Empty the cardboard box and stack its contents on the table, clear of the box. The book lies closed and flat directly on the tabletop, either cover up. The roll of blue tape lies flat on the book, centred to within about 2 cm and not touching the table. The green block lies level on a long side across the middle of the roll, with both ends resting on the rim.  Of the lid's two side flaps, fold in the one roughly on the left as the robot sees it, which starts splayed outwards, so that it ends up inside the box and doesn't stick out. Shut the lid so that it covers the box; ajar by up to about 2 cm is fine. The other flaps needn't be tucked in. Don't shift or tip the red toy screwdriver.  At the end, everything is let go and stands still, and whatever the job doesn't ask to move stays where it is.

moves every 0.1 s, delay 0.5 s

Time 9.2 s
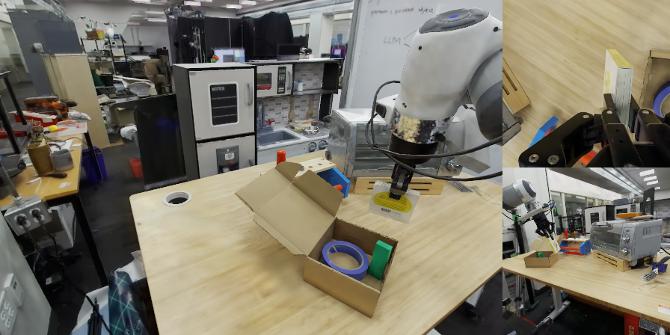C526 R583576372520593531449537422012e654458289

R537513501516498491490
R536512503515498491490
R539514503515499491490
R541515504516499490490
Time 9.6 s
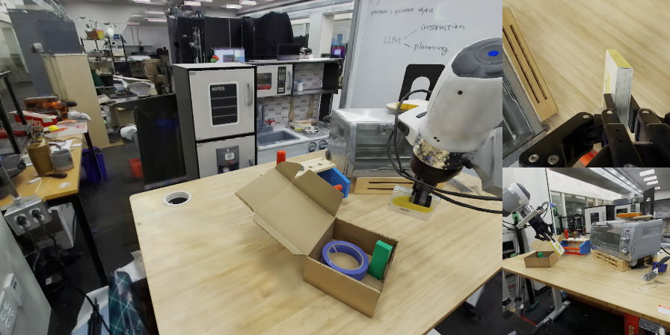C526 R595579372528584547456555429012e658457286

R539516505516499490490
R537522505516499490490
R534526506515499490490
R529527506514499491490
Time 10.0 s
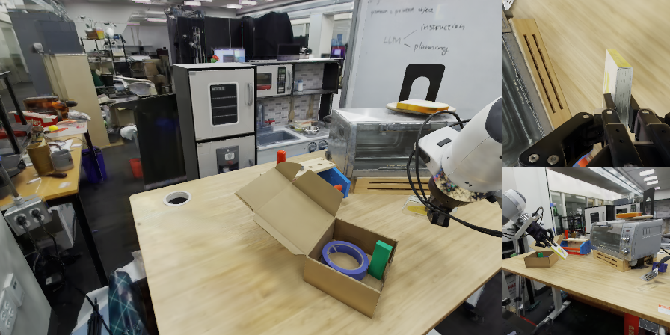C526 R605584371532574560463568437012e658457285

R518528506509500493490
R508527506505500496490
R501523507503501498490
R498519508502501498490
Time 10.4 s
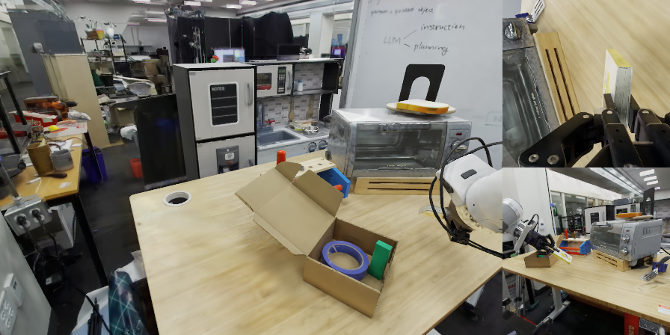C526 R617590371537560571471580448012e656458287

R497515510
R496513510
R497512510
R497511509
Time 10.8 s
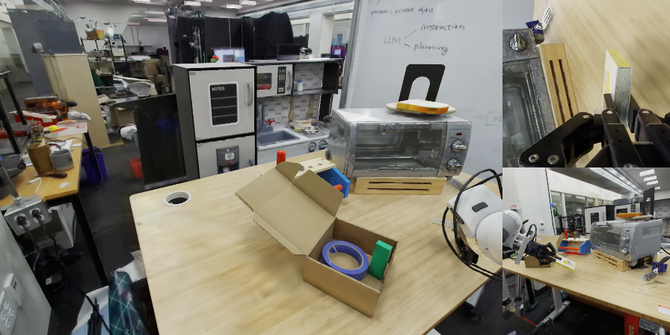C526 R624598370539552576476585454012e649460293

R498510509
R498510509
R498507509
R497505509
